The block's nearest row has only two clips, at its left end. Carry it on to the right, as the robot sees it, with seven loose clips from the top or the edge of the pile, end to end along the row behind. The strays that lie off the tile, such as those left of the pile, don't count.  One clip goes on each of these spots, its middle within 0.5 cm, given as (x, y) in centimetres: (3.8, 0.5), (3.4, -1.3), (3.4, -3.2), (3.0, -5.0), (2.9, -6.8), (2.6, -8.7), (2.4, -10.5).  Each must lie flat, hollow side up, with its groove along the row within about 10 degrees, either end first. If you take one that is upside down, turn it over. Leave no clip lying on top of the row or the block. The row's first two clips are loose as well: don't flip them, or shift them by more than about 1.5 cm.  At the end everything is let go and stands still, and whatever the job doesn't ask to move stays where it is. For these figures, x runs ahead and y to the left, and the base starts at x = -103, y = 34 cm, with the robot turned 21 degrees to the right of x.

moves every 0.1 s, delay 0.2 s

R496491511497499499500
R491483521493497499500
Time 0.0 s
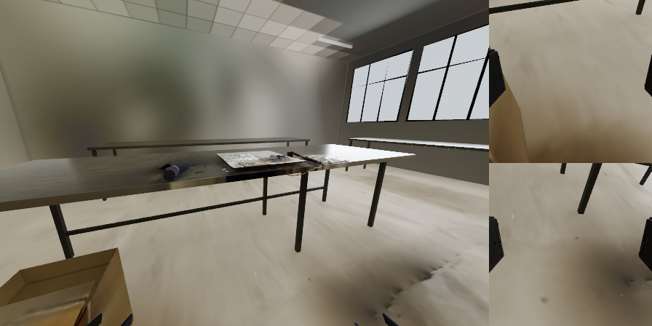C513 R601651340500538593597476509086e614633202 L403648345502536593600501498086e399634201 E500513

R490477525494497499500
R493487515496498499500
R492487515496498499500
R490482521494497498500e496515561
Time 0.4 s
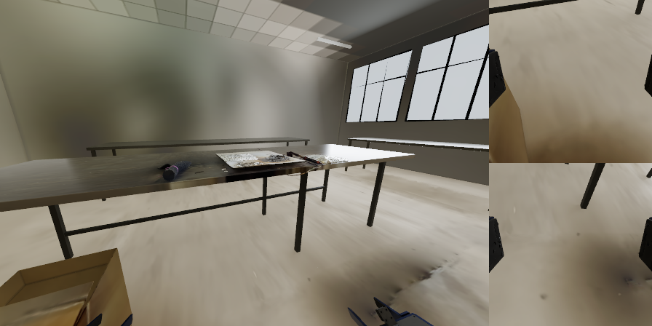C513 R599644349499545589596475514086e615640220 L402648344502536593600501498086e399634201 E500513

R489477525494497498500
R492486514496498499500
R492484513496497499500 Le493499500
R489480518493497499500 Le492499500
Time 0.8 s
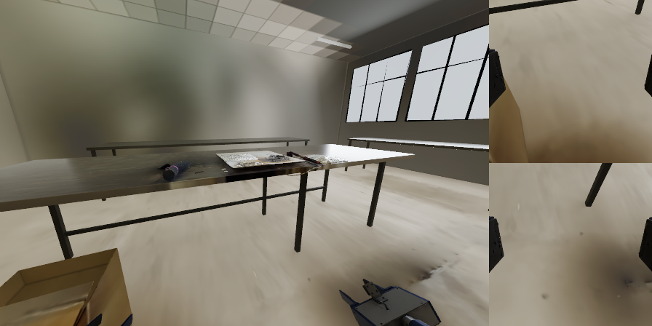C513 R596637356498552586595474518086e615643240 L403648345502536593600501498086e399634201 E500513

R488473521494497498500
R492484512496497499500
R492483509496497499500
R490476512493497498500
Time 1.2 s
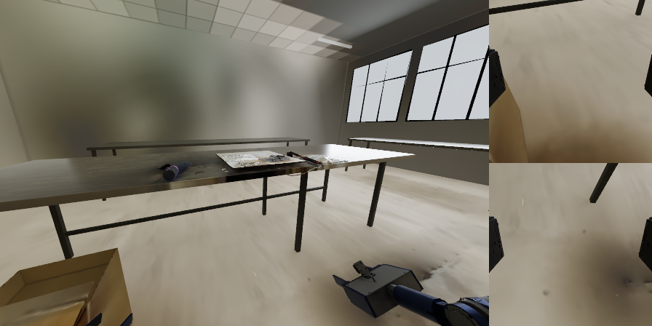C513 R593628364496559581594474523086e615639264 L402648345502536593600501498086e398634201 E500513

R488469515494496498500
R491481508497497499500
R490474505494497499500 L500478500
R485458506490495497500 L500455500
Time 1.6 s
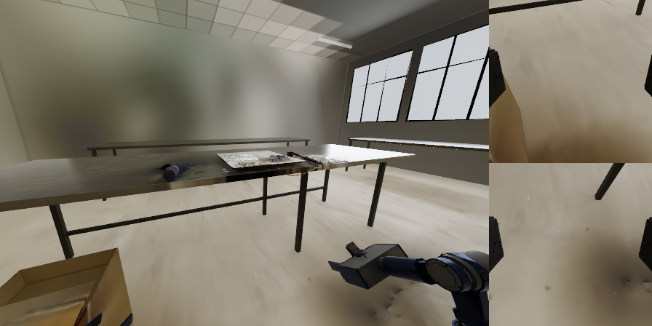C513 R590618369495565576592474528086e613627288 L402648345502536593600501498086e392633203 E500513

R484447505490494497500 L500456500e396471534
R490471500494496498500 L500470500
R490469499495497498500 L501468501501502503500e421443538
R492478498495497499500 L500473501e436449534
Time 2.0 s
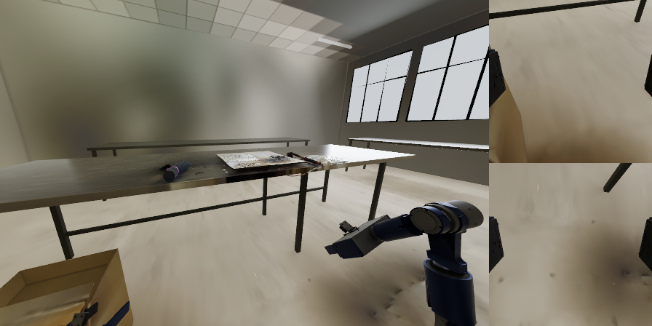C513 R586604371493574566591476535086e611612304 L402634345502535593600500498086e372628211 E500513

R491468497494496499500 L501467501502502504500e427427560
R492479495494497498500 L500473500499500500500
R490468496494496498500 L493461500500500505500
R492478495494497498500 L501473500500500500500e454399622
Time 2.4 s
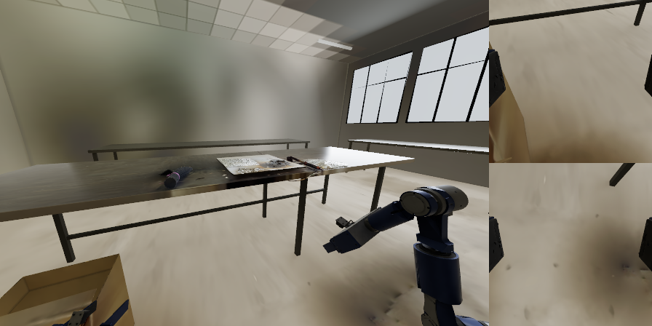C514 R580597371492580560588478542086e606601310 L399626342500535594600501499086e341604231 E500513

R491469495495496498500 L486456502506501504500e471399583
R493479495495496499500e502469505 L486463501502499505500e491440529
R491469495494496498500e501457507 L497466501503501503500e498463507
R493479494494497498500 L501474500498499499500
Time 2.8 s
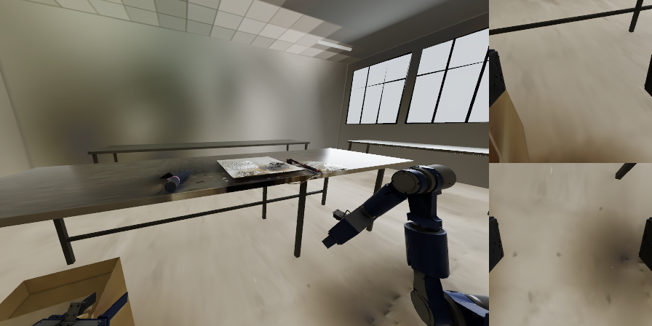C512 R580595371492584553586479547086e606595317 L402624344501534594600500499086e332584259 E500513

R491468493495497498500 L500470501502501500500
R493478493495497498500 L500475500500500499500
R495491498 L501488498495499502500
R493478494494497499500 L500475500501500500500
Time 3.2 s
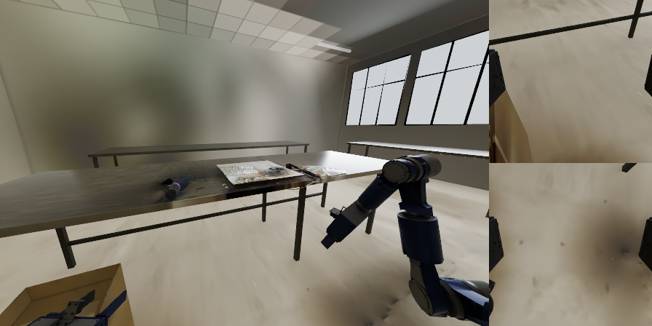C514 R579595366492588546584481551086e608591315 L403623342502532595600501498086e333583259 E500513

R493478494495497499500e502467503 L500474500500499499500
R491469493494496498500e500459505 L500470501502501500500
R493478492494496498500 L501474500499499499500
R491469492495496498500 L500470500501501501500
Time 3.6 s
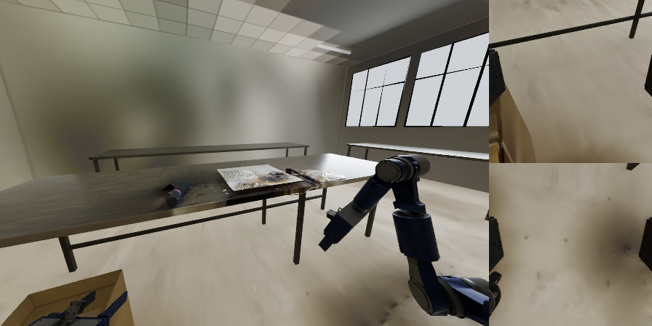C513 R577597364492591540583483554086e607590315 L402624339500533594600501499086e333585255 E500513

R493479493495497498500 L500475500500500499500
R495491498 L500489499496499502500
R492478491494496499500e501467502 L500475500501500499500
R493478491494497499500e504466502 L501474500500500499500
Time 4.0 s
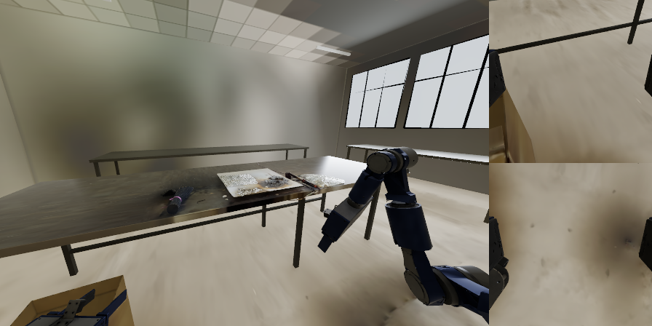C513 R572595362493594534581485557086e602583316 L399622340501534594600501499086e330581257 E500513

R492469491494496498500 L500470501502501501500
R494478492495496498500 L500474500498499500500
R491470490494496498500 L500470500501501500500
R493479490494497498500 L500475500500500499500
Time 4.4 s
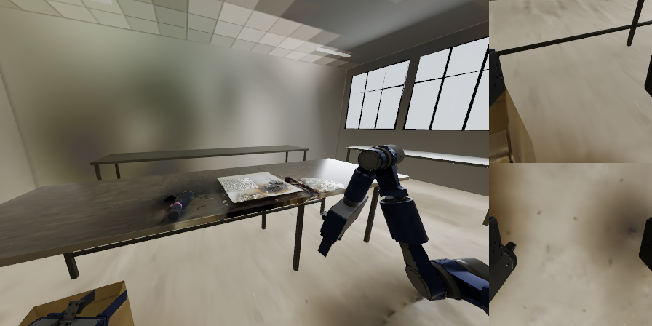C513 R569592359494596526579489561086e602578316 L399620341501533594600501498086e329580257 E500513

R495492496e508484497 L501489498496499502500
R493478490495497499500e503468501 L500475500501500500500
R494478491495497499500 L500474500499499499500
R491471489494496498500 L500470501501501500500
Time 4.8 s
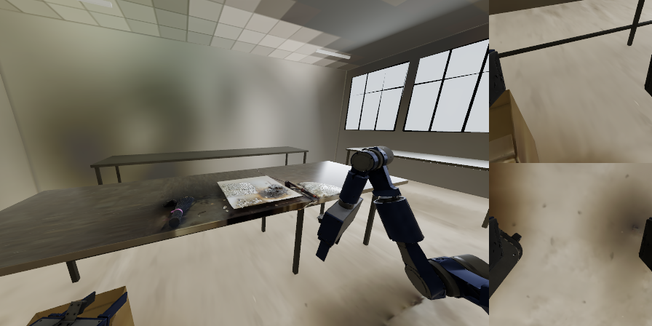C514 R567597358495598520577491564086e602580319 L399624340500534594600501500086e331584256 E500513

R493479489494496498500 L501474499499499500500
R491471488494496498500 L500469500502501501500
R493478489495497498500e502468501 L500475500500500498500e500472501
R496491496e511480498 L501489499496499501500
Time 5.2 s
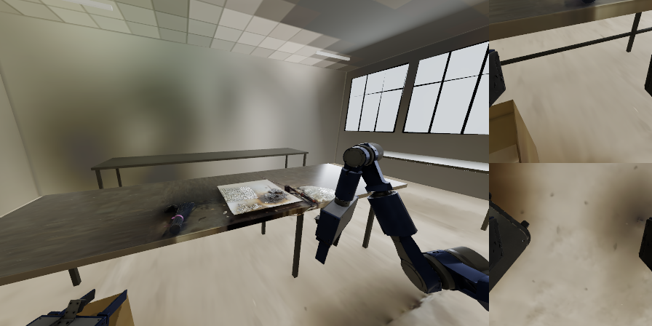C512 R563594356497599511574495567086e598574322 L397620342500533595600501500086e329581258 E500513

R495478490494496499500 L500475500500500500500
R494479490494497499500 L500474500499499500500
R491471487494496498500 L500469501501501501500
R493478489495496498500e500468500 L501473499498499499500
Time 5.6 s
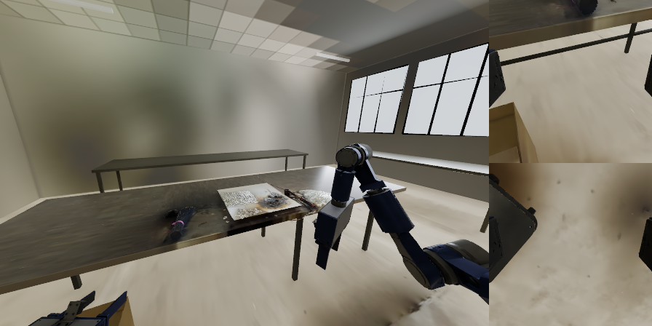C514 R565600351498600505574498568086e603577320 L402625343501534594600501498086e332585260 E500513

R496492496e506484499 L501489498496499501500
R500499498 L501496499
R499499498 L500497500
R499500498
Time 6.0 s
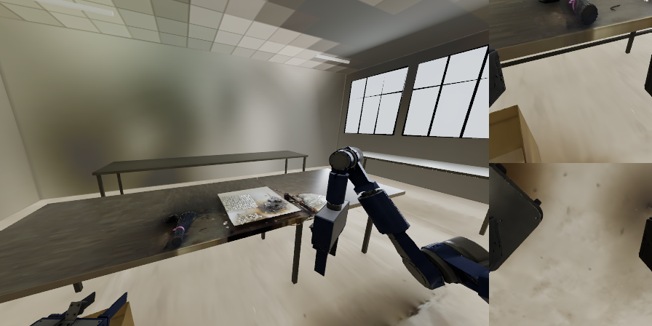C514 R561603347499600501572500570086e600576318 L399626341501535594600501499086e330587258 E500513

R498500498
R499501498
hold
hold
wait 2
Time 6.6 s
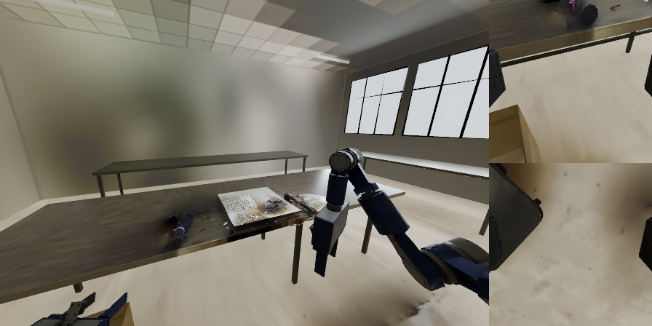C513 R559597345500600500571500570086e598570317 L397621338500535594600501500086e328581254 E500513

B505500501
B510500503
B515500504
B518500505
B519499506
B519499506
B518499506
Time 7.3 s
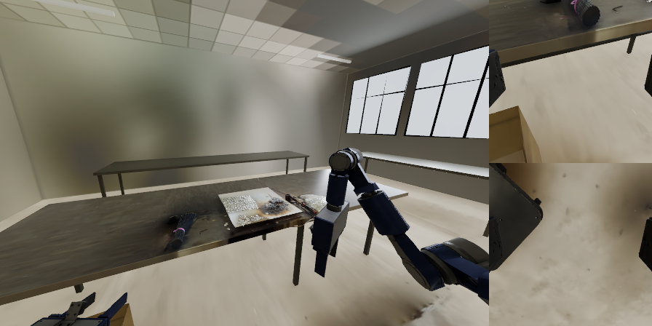C513 R561600350500600500571500571086e600574321 L399624343500535594600502500086e330584259 E500513

B518499507
B518499506
B518499506
B519499506
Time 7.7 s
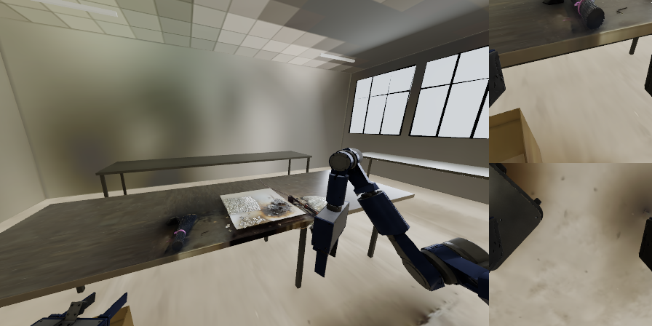C514 R560602348500600500571500570086e599576320 L398626341500535594600502499086e329586258 E500513

B519499506
B519499507
B519499507
B519499506
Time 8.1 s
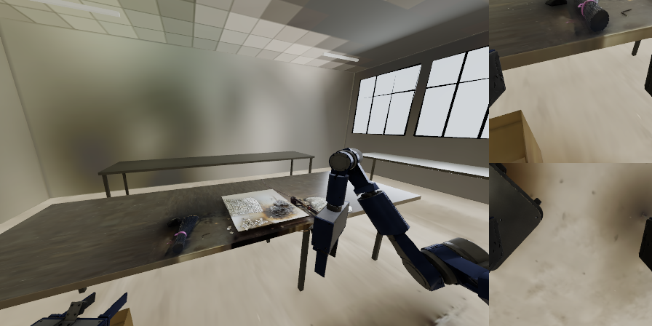C513 R560599349500600500571500571086e599573321 L398623342499535594600502500086e330583257 E500513

B518499506
B518499506
B518499506
B519499506
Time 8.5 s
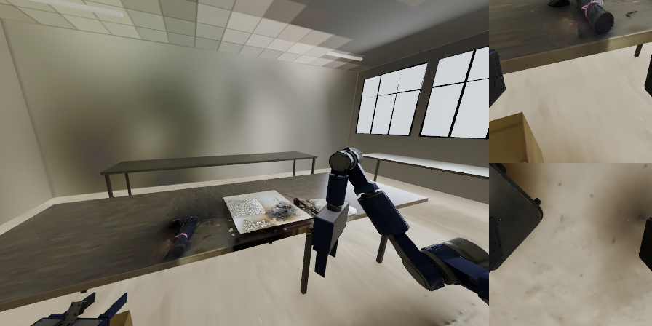C513 R562600348500600500571500571086e601573319 L400623340500535594600502500086e331584256 E500513

B519499507
B519499507
B519499506
B518499506
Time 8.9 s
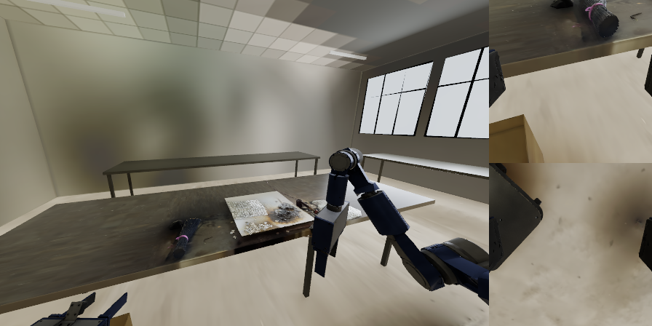C514 R563599349500600500572500570086e602573320 L401623344501535594600502499086e331583261 E500513

B518500506
B518500506
B519500506
B519500506
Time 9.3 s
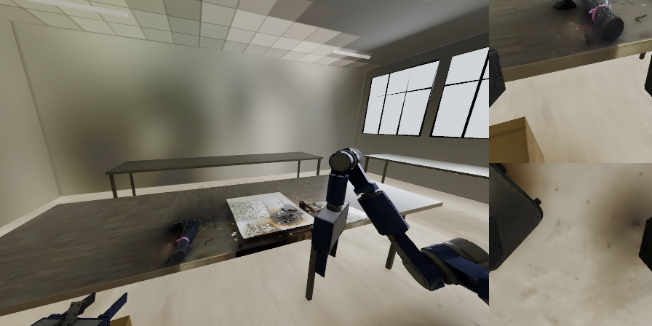C513 R562598350500600500571500570086e601571321 L400621344500535594600502499086e331582260 E500513

B519500507
B519500507
B519500506
B519500506
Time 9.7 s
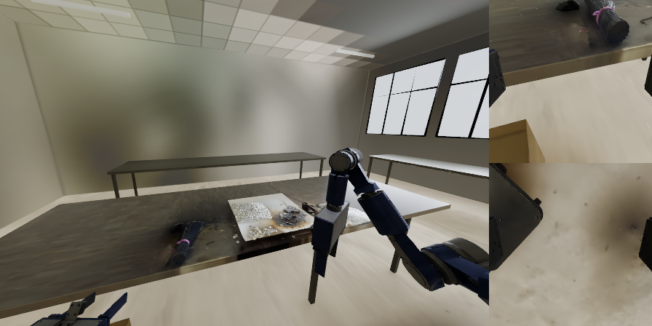C514 R566604346500600500570500572086e605577318 L404627337498535594600502501086e336588252 E500513

B519500506
B519500506
B518501507
B518501507
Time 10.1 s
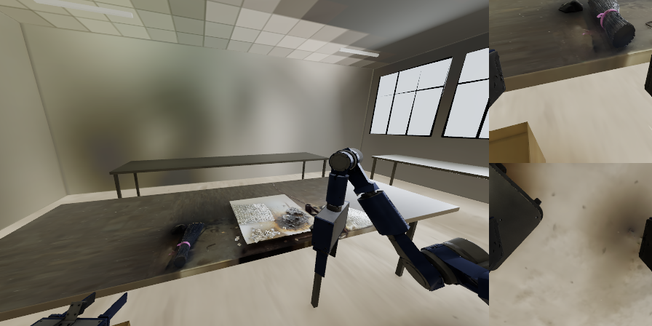C513 R563602348500600500571500570086e602575319 L401625342500535594600502499086e332585258 E500513

B518501506
B519500506
B519500506
B519500506
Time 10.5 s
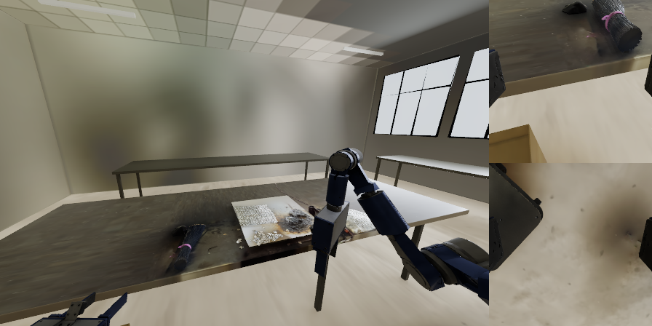C513 R563604349500600500571500570086e602578321 L401628344501535594600502499086e332588260 E500513

B519500506
B519500507
B519500507
B519500506
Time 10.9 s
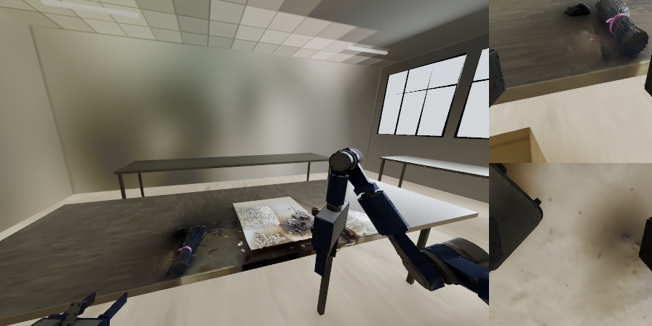C514 R563599346500600500571500571086e602572318 L401622339500535594600502500086e332583256 E500513

B519501506
B518501506
B518501506
B518500507
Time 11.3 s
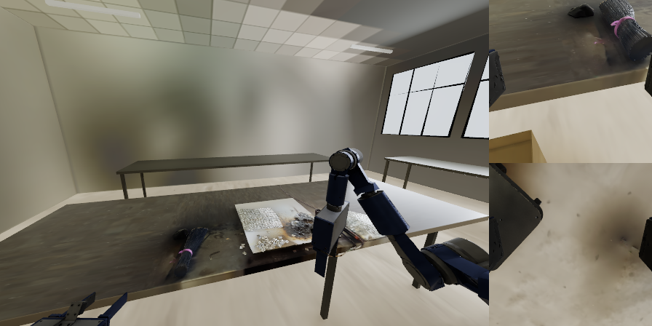C513 R561601348500600500572500570086e600575319 L400624343501535594600502499086e330585260 E500513

B519500506
B519500506
B519500506
B519500506
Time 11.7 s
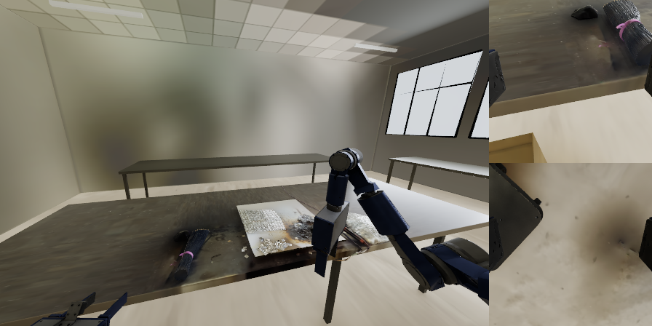C513 R560601350500600500570500571086e599574322 L398624342499535594600502500086e330585257 E500513

B519500507
B519500507
B519501506
B519501506
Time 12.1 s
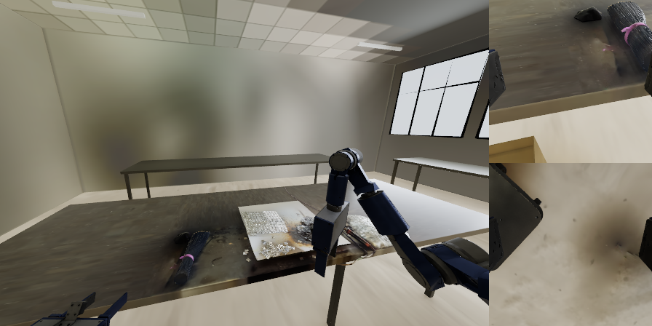C513 R559602348500600500571500570086e599576319 L398626342500535594600502499086e328586258 E500513

B519501506
B519500506
B519500507
B518500507
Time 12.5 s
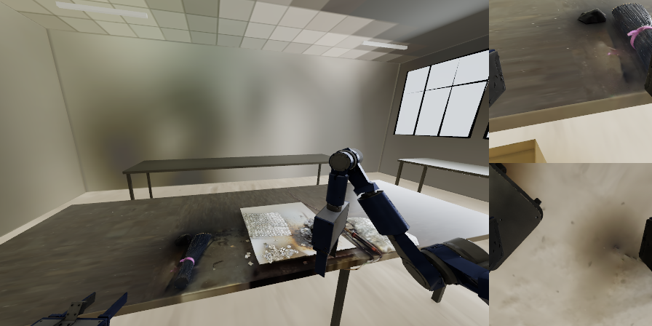C513 R561598349500600500571500571086e600572321 L399622342500535594600502500086e330582258 E500513

B518500506
B518500506
B519500506
B519500506
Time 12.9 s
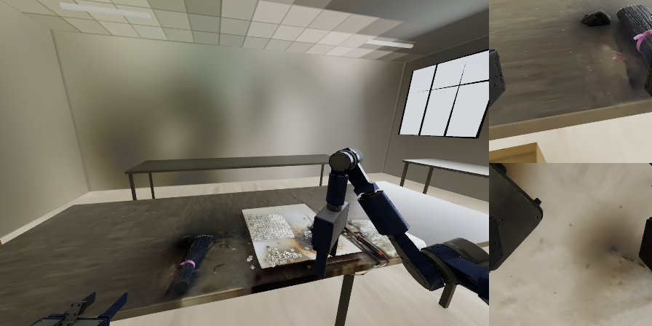C513 R561601350500600500570500571086e601575322 L400625341499535594600502501086e332585256 E500513

B519500507
B519500507
B519500506
B519501506
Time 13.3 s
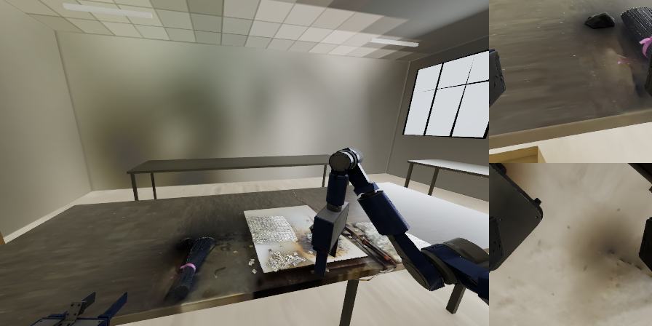C514 R561602348500600500571500571086e600575320 L399625341499535594600502500086e330586257 E500513

B519501506
B519501506
B519500506
B519500506
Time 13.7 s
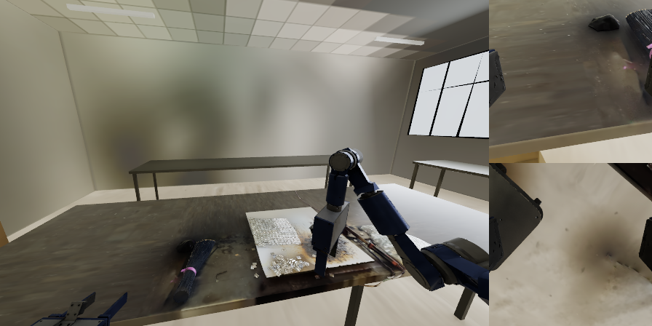C513 R561601349500600500569500572086e601575321 L399625338498535593600502502086e332585253 E500513

B519500506
B519500506
B519500507
B519500507
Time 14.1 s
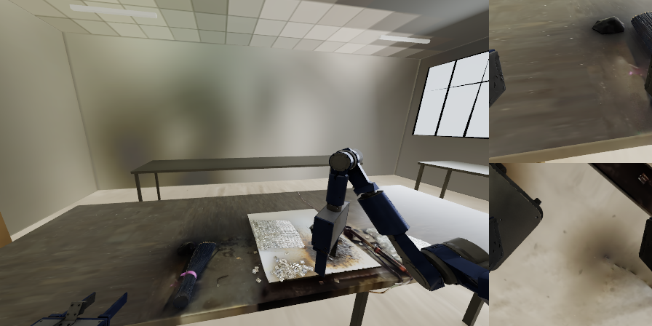C513 R560599350500600500570500571086e600573322 L399623342499535594600502500086e330583258 E500513

B518500506
B518500506
B518500506
B519500506
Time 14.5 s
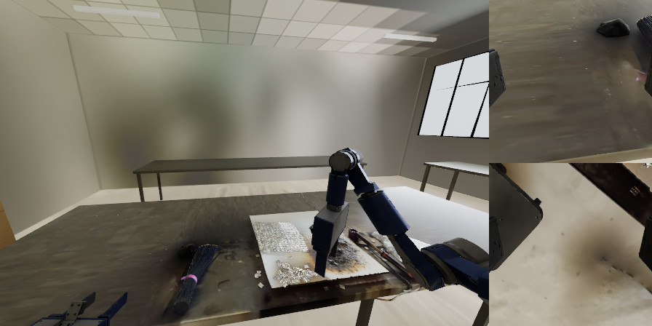C513 R560600348500600500571500570086e599574320 L398624342500535594600502499086e329584259 E500513

B519500507
B519500507
B519501506
B519501506
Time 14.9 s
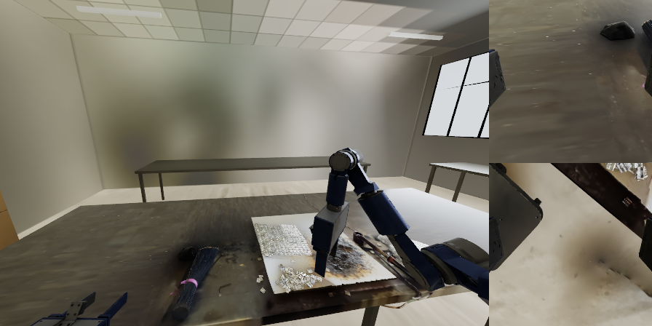C514 R562601348500600500571500570086e601575319 L400624341500535594600502499086e331585258 E500513

B519501506
B519500506
B519500507
B519500507
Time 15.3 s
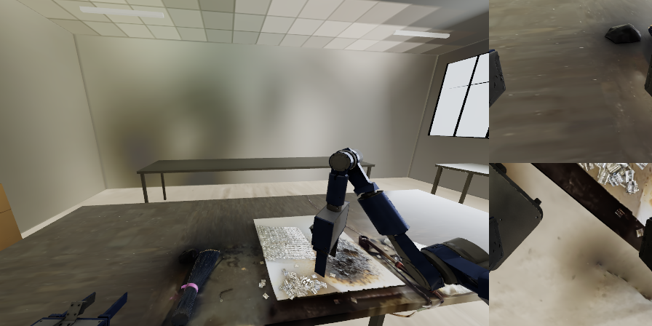C513 R557599352500600500571500570086e596572323 L395622345500535594600502499086e326582262 E500513

B519500506
B519500506
B519500506
B519500506
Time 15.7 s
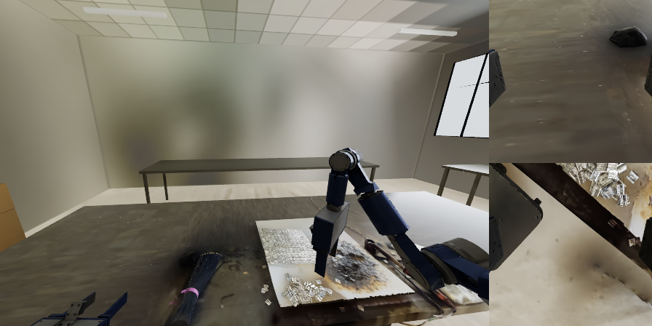C513 R561602350500600500570500571086e601575321 L399625341499535594600502501086e331586256 E500513

B519500507
B519500507
B519500506
B519500506
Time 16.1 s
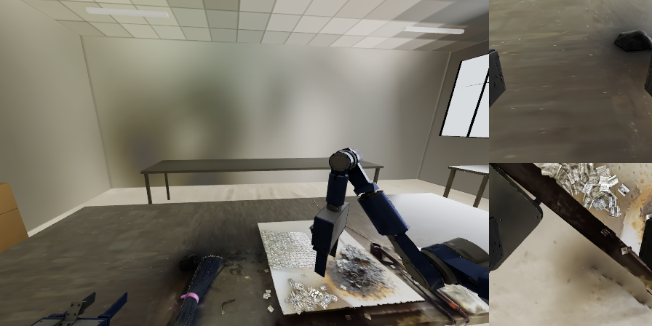C514 R558605352500600500571500571086e597578323 L396628344500535594600502500086e328589260 E500513

B519500506
B518500506
B518500506
B518500507
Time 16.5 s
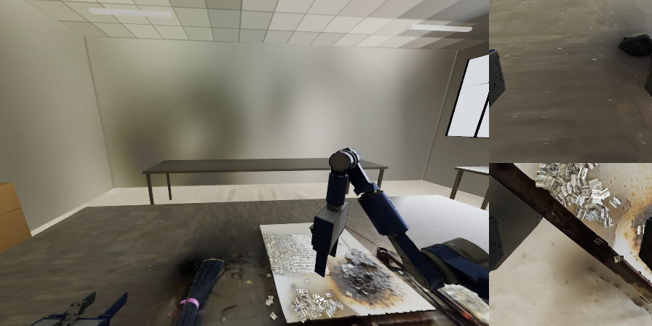C513 R562600349500600500571500570086e601574321 L400624343500535594600502499086e331584259 E500513

B519500507
B519501506
B519501506
B519500506
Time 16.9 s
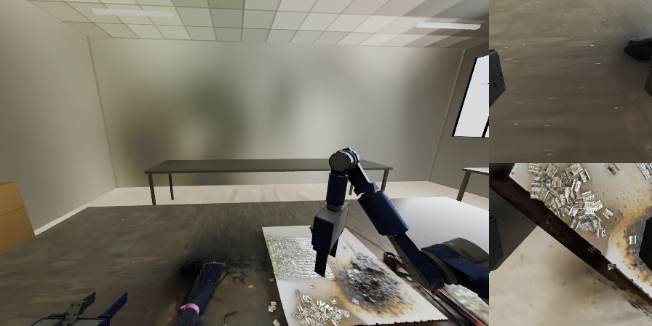C513 R560599349500600500570500571086e600573320 L399623340499535594600502501086e331583255 E500513

B519500506
B519500507
B519500506
B519500506
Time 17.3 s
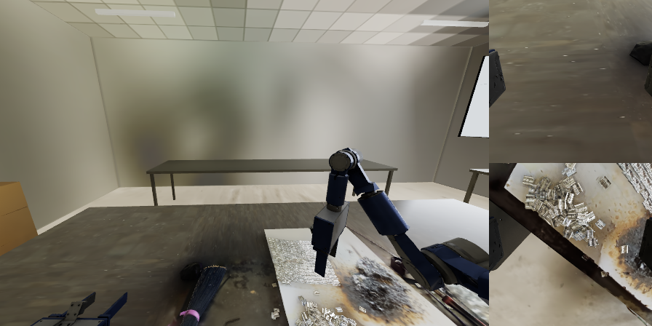C513 R557602345500600500571500571086e596576316 L395626338500535594600502500086e326586254 E500513

B519500506
B519500506
B519500506
B514500505
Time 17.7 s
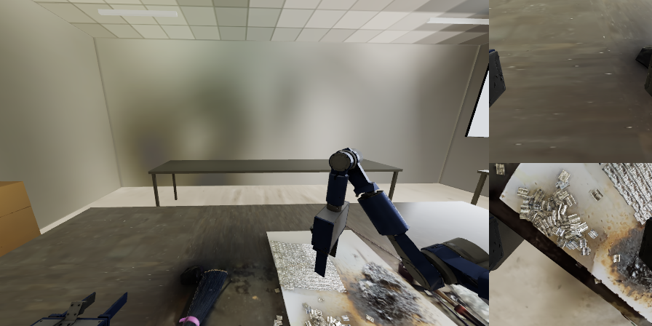C514 R562602346500600500571500570086e601575317 L400625341501535594600502499086e330586258 E500513

B509500503
hold
hold
hold
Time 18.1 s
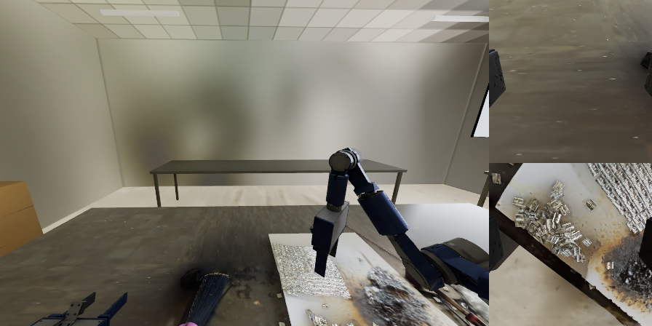C514 R558604348500600500572500570086e597578319 L396628342501535594600502499086e327588259 E498516

hold
E375683
E375683
E422635
E481565
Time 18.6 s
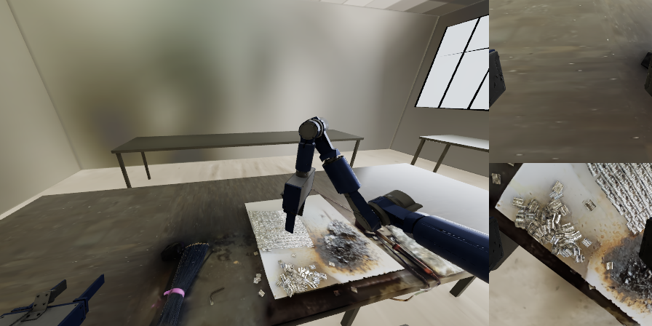C523 R544598354500600500558500582086e587572332 L386621319484535592599502516086e332582225 E487530

E499515
hold
hold
R500500501501501500500e501499500
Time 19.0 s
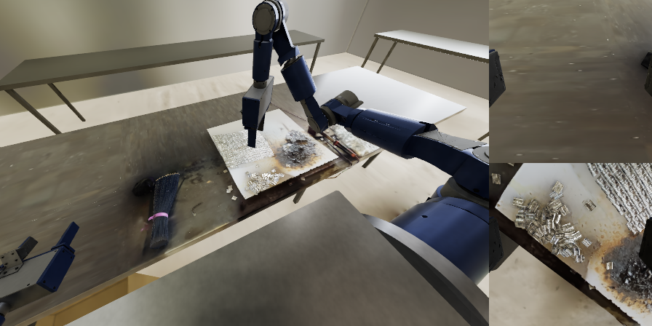C550 R511591360500600500534500594086e559565351 L368615284460535584591502542086e341575179 E475550

R499500504502503501500e503499501
R499501507505506501500e507498502
R499503510507509502500e511498503
R499504513509510503500e514498504
R499505513510512503500e516497504
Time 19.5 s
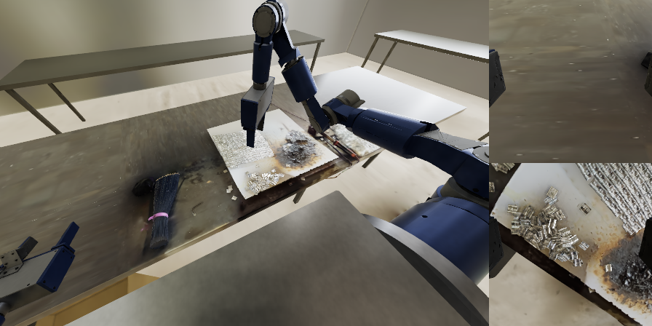C550 R510592362498600507541495591086e561565352 L368615284460535584591502542086e341575179 E475550

R499506513510513504500e518496504
R499507512510512505500e521496504
R500508509510513506500e522496504
R501510506509513507500e523496503
